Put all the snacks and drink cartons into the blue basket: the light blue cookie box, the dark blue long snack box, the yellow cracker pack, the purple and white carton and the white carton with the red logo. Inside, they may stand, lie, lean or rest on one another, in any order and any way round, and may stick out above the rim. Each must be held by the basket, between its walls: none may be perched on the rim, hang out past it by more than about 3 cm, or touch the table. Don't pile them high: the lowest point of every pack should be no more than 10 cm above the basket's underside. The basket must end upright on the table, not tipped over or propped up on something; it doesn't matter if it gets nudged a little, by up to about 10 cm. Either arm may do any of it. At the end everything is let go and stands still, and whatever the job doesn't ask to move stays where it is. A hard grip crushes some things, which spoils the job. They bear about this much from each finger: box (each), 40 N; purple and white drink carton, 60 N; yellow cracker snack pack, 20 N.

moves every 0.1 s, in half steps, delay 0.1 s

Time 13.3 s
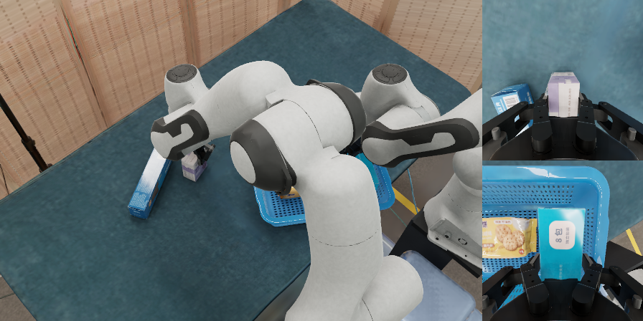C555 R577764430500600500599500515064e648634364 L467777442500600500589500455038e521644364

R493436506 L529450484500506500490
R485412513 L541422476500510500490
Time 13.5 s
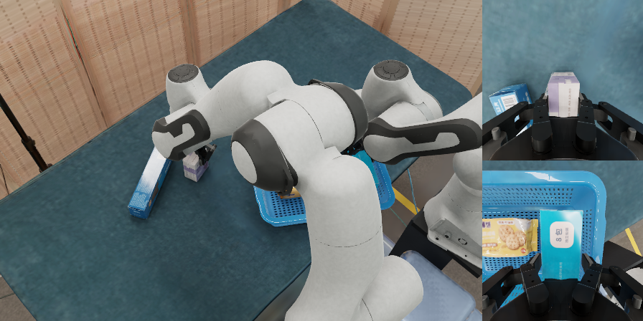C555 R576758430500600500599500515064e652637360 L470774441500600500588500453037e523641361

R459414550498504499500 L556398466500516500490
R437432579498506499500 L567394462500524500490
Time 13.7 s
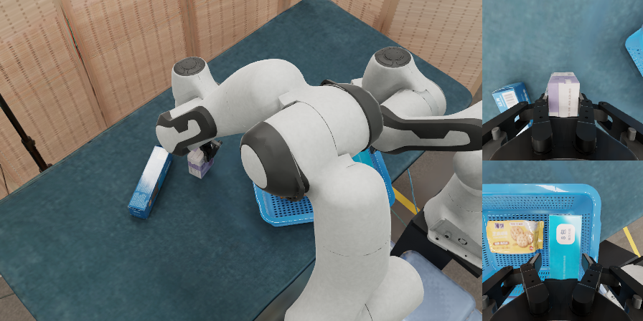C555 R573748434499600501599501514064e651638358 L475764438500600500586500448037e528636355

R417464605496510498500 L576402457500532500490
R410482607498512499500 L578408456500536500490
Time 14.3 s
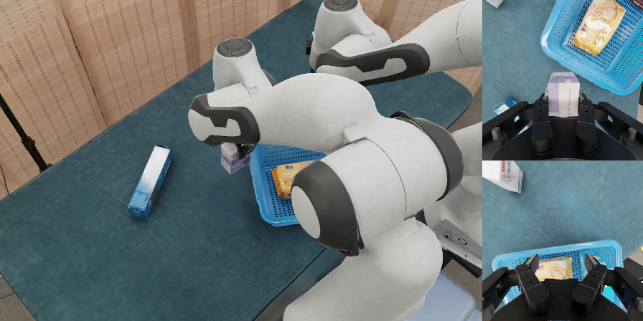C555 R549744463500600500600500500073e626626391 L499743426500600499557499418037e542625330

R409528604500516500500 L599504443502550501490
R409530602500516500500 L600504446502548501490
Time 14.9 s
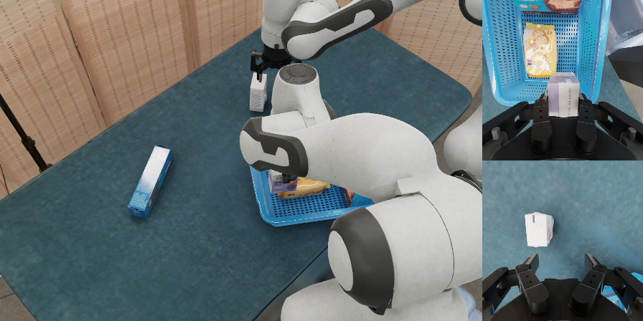C555 R520755498500600499598500482073e617642448 L528746410500600499515499401037e552624310

R459518554 L511500496
R471510536 L504496500
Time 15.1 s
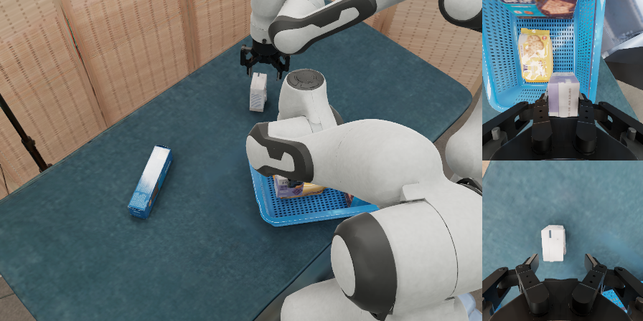C555 R515758504500600500598500481073e613648453 L530747409500600499515499401037e552624309

R489500515 L501496503
R498494505 L499496502
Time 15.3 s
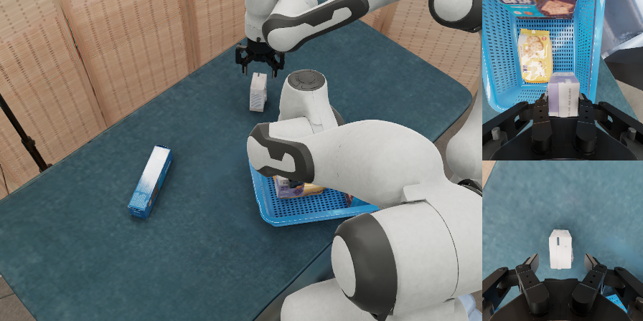C555 R513759506500600500598500481073e611650454 L530747409500600500515500401037e552624309

R500496500 L499496502
R501496503 L499496502
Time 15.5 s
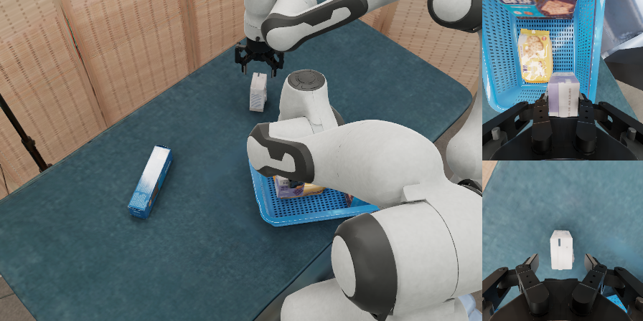C555 R513759506500600500598499481073e611650454 L530747409500600500515500401038e552625309

R501496503 L500496500
R501496503
hold
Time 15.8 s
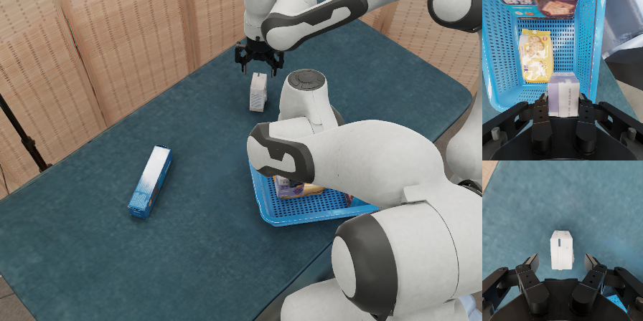C555 R513758506501600500598499481073e611650454 L530746409500600500515500401038e552625309

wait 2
R499508497 L500510500
R498518495 L500522500
R498542495499498502500 L499554502
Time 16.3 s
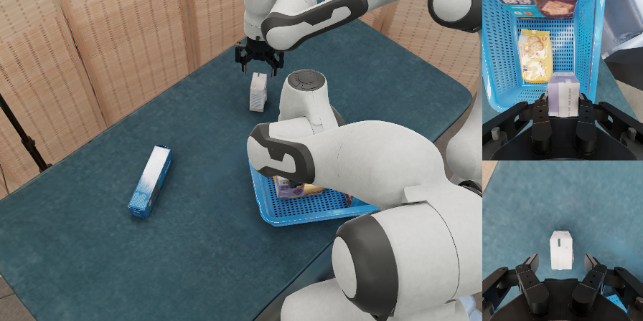C555 R514759505501600499598499481073e611650455 L530748409500600500515500401038e552624310

R496560498 L499578502
R497562503 L501594503
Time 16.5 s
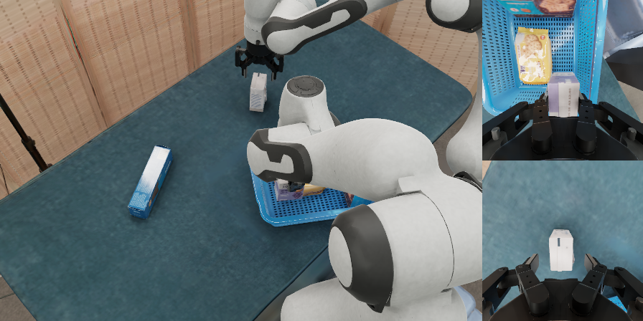C555 R514765505500600499598500482073e611652456 L530756409501600499515499401038e550624316

R497552503 L500594504
R497530503 L499576506
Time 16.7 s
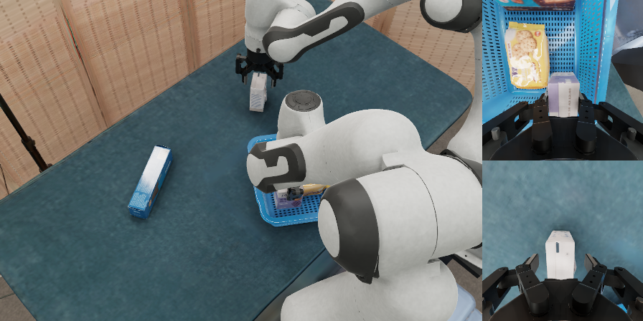C555 R514771505500600499598500482073e610655458 L530765409501600500515500401038e548624325

R497520503 L498562504
R497510503503500499460 L498536504
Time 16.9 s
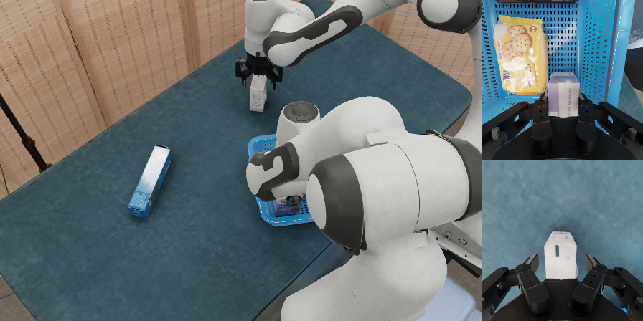C555 R514773505500600499598500482073e609656459 L530772409501600500515500401038e546625331

R497504503503500499460 L499524502
R497502501502500501461 L499512502499500502514
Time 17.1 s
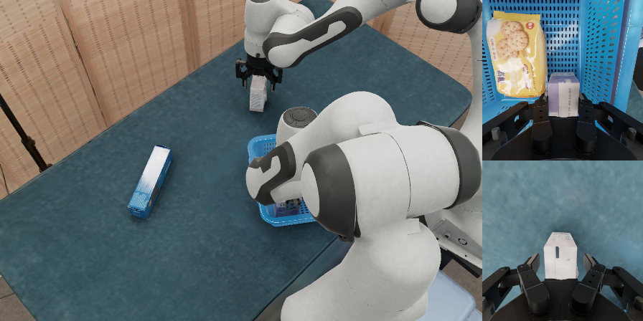C555 R513773505500600500598500482061e609656459 L530774409501600500515500401038e545626334

R499502502500500500471 L499506502499500502514
R501502503500500500480 L498502504500500500514
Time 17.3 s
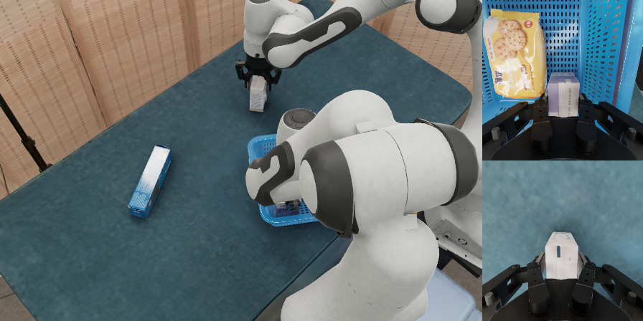C555 R513773505500600500598500482041e609656459 L530775409500600500515500401046e545626335

R500502500500500500490 L497502501500500500505
R500502500500500500492
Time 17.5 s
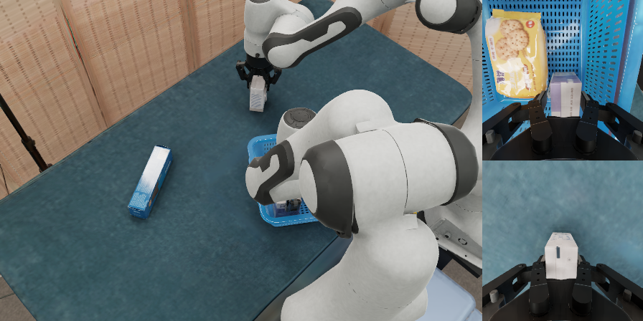C555 R513773505500600500598500482038e609656459 L530775409500600500515500401052e545626335

R500502500500500500493
R500502500500500500493
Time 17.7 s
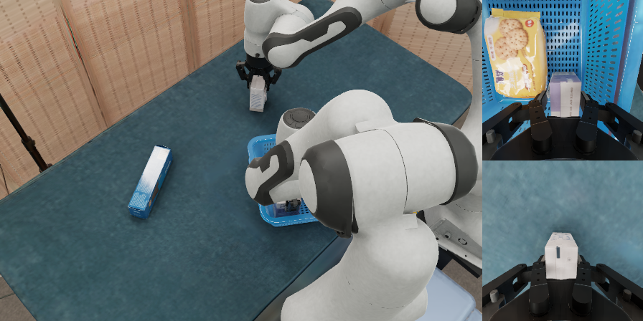C555 R513773505500600500598500482038e609655458 L530775409500600500515500401051e545626335

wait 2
R503492493 L500488500
R507482484 L500474500
R519454460500506500490 L488440501
R529428445500510500490 L481418503
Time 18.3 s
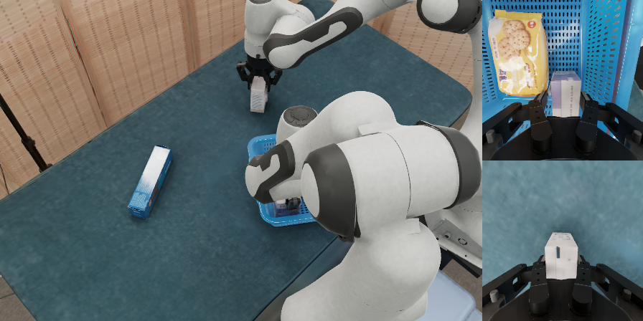C555 R514771502500600499598500481038e610652456 L529770410500600500515500401051e546625330

R541408426500518500490 L448408510500490500500
R546406415500526500490 L422416514498482499500
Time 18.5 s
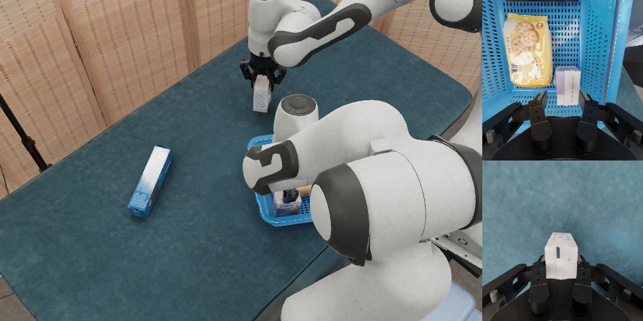C555 R518761495500600500597500475038e614645449 L525760411500600501518501402051e548624323

R548412410500532500490 L393446519498470499500
R549418408500534500490 L389468524498464499500
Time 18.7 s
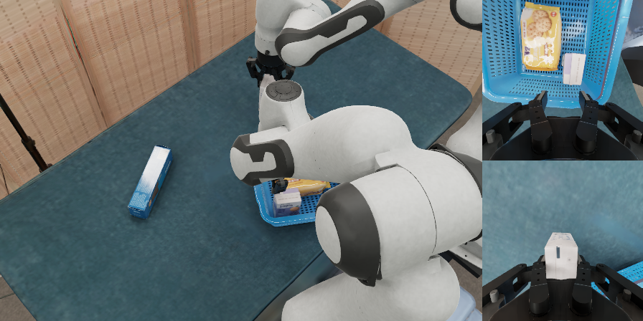C555 R523752486501600500593499464038e618636439 L513753413500600500529500404051e547624322

R551430404499540502490 L390494526500458500527
R553438403500544500490 L392504527498454499527
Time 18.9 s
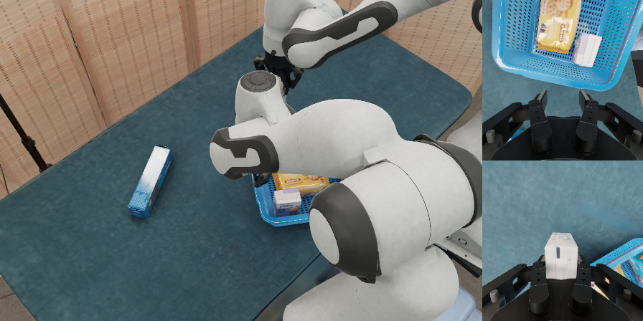C555 R527745476500600499587499450038e621630424 L502752415500600501544501410054e544625326

R555456400502546501490 L393510525498452499524
R552470396502548501490 L395514526498452499515
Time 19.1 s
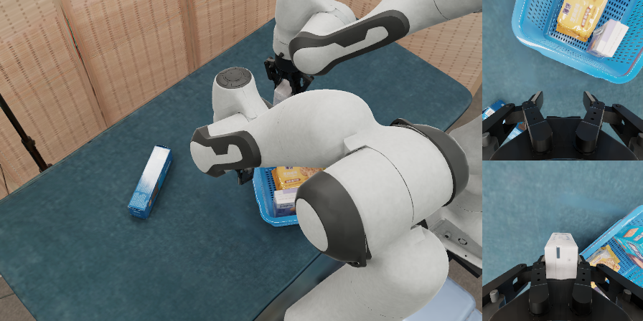C555 R533740466500600500577499436038e623626407 L490753418500600500560500420073e540626332

R555490395500550500490 L397522527500452500506
R555498395500552500490e544512371 L398528528500452500500
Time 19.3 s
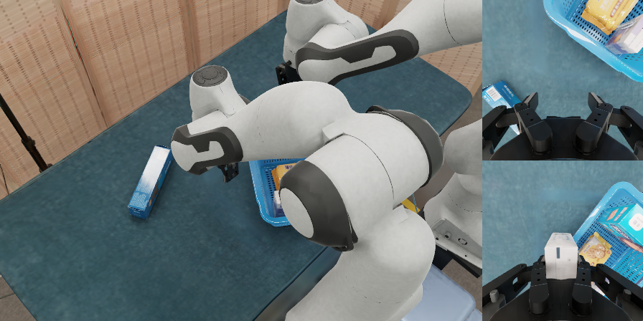C555 R539739455501600500564500423038e626626391 L479755420500600500574500432078e534628338

R552504396499550502490e556520383 L397534527501454498500
R555504395501548503490 L397538527501456498500
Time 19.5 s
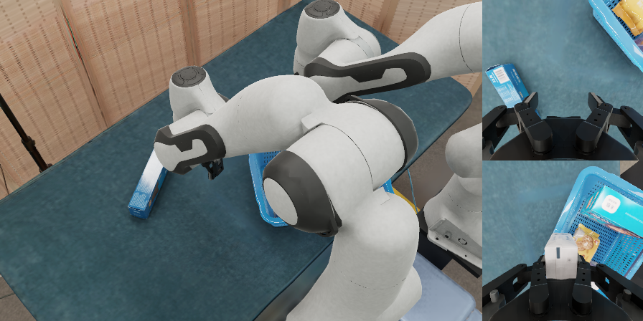C555 R544740445500600499548499412038e631628379 L468759422500600500585500447078e529631345

R556506391502544501490 L396540529501460498500
R557506390502540501490 L396544529498464499500
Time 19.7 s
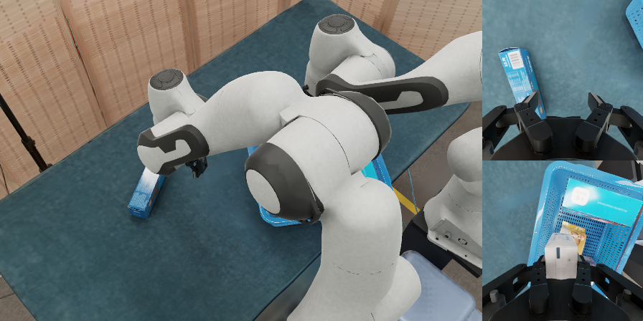C555 R550740434500600500533500405038e638632367 L456764424500600500592500461078e523636351

R549508399500532500490 L407540527498474499500
R544508414499524502490 L420536524501482498500
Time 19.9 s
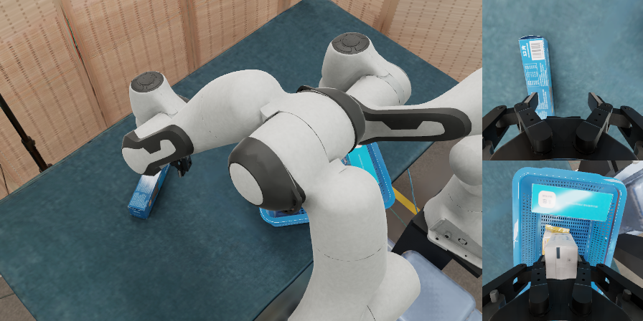C555 R555742422500600500521500402038e647637358 L446769427499600499596500470078e517641357

R529504445499512502490 L451522518501490498500
R520502465 L469514511
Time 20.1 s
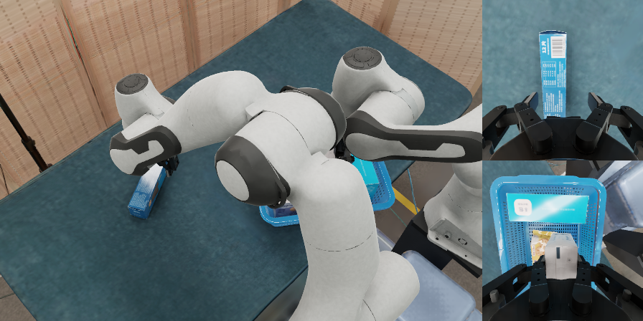C555 R559742416500600500516500401038e653641354 L439772429500600500597500475078e514645361

R507500488 L490502507
R500498496 L498498504
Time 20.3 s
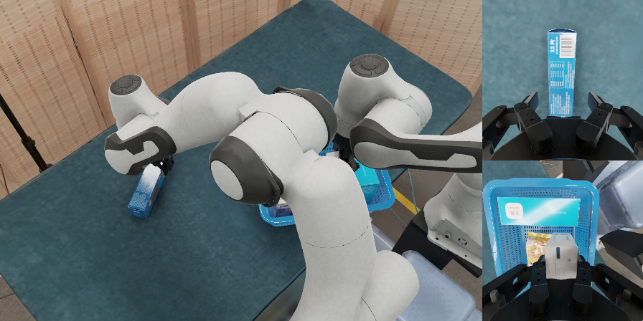C555 R560743414500600500516500401038e656643353 L438772430500600499597500475078e512647362

L503496499
hold
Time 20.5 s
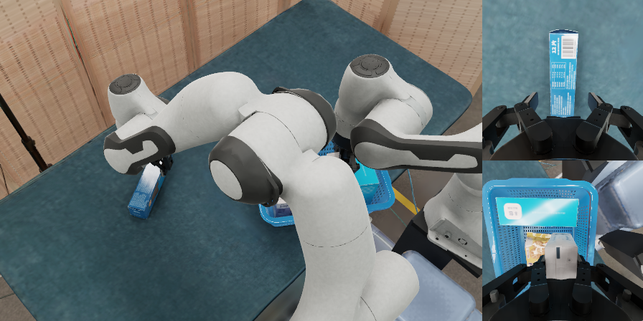C555 R560743414500600500516500401038e656643353 L438772430500600499597500475078e512647362

hold
hold
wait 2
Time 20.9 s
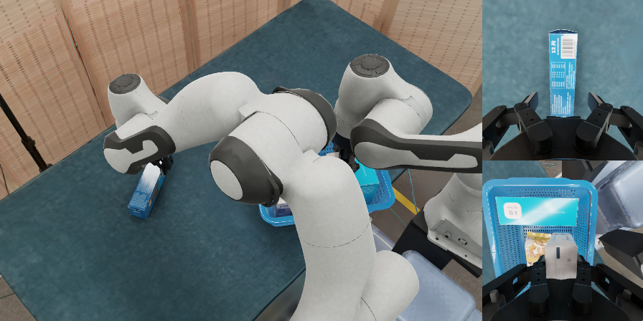C555 R560742414500600500516500401038e656643353 L438772429500600499597500475078e512647362

hold
R502510501 L499510502
R500522500 L499518502
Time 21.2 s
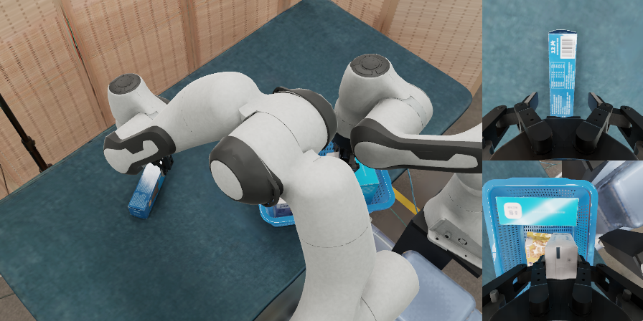C555 R560743414500600500515500401038e656643352 L438772429500600499597500475078e512647362

R500556500 L498542504502502501500
R497580501 L498558505
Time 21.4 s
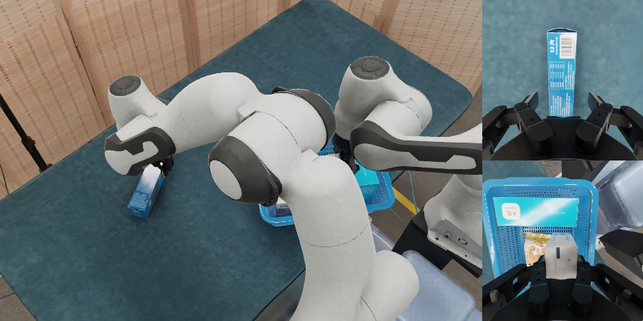C555 R560747414500600500515500401038e654641354 L438775429500600499597500474078e511649363

R499594502 L496560505
R497592503 L497550503
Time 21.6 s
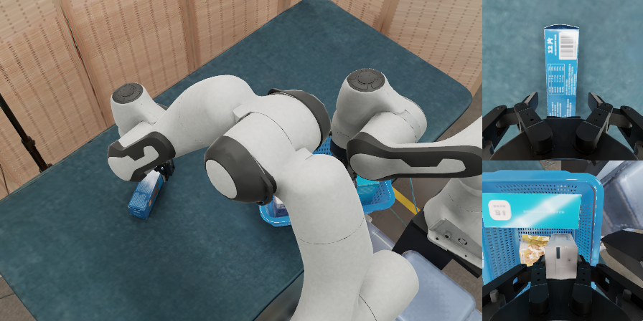C555 R560756414500600500515500401038e648638358 L438783429500600500597500474078e510651365

R496578500 L496528505
R497566501 L498518504
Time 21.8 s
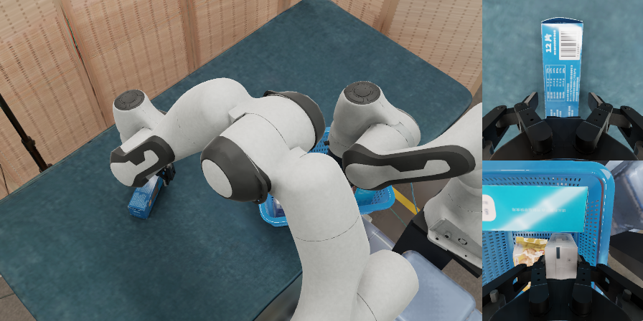C555 R560765414500600500515500401038e641634363 L438786430500600500597500474078e508653366

R497540501 L498508504500500500464
R498526499e469496515 L498502504500500500464
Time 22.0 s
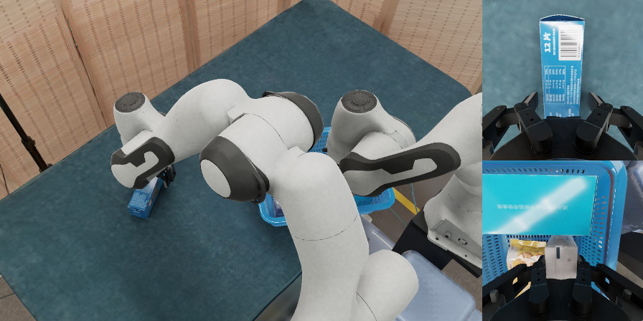C555 R560770414500600499515499401038e636632367 L438787430500600500597500474075e508654366

R498510499502500501514e486502496 L497500501500500500467
R498506499500500500514 L497502501500500500477
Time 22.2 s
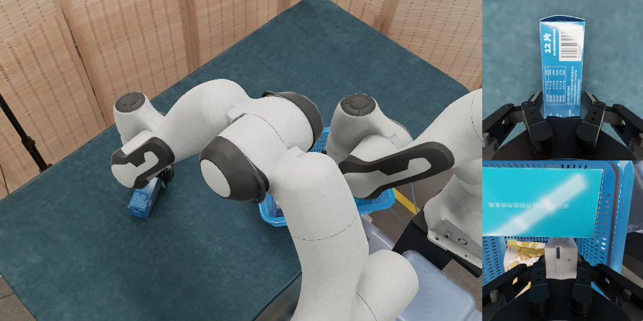C555 R560771414500600500515500401038e634632368 L438787430500600500597500474060e508654366

R498500499500500500514 L499502502500500500487
R500502500500500500506
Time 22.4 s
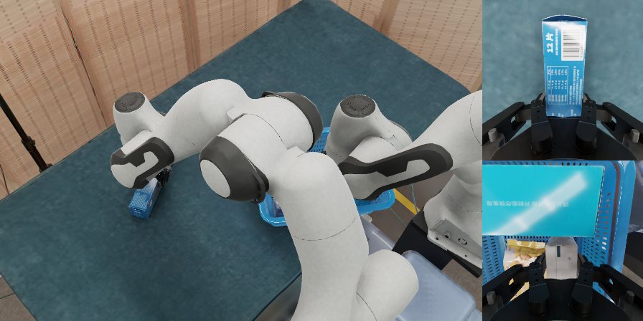C555 R559771414500600500515500401052e634632368 L438786430500600500597500474042e508654366

hold
hold
